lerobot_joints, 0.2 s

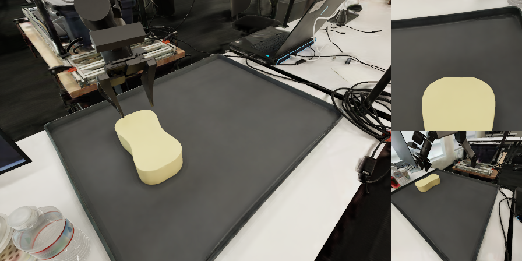R joints -25 132 124 -37 -13 -12, 548 -220 159, 72 -9 -69, -12 -99 0, 72. Camera 925 -359 465, -52 46 -72, 66 75 0
{"j1.pos": -24.6, "j2.pos": 132.2, "j3.pos": 124.3, "j4.pos": -36.7, "j5.pos": -13.0, "j6.pos": -12.5, "grip.pos": 98}

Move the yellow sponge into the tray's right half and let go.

{"j1.pos": -24.9, "j2.pos": 132.7, "j3.pos": 124.3, "j4.pos": -36.7, "j5.pos": -13.6, "j6.pos": -12.5, "grip.pos": 97}
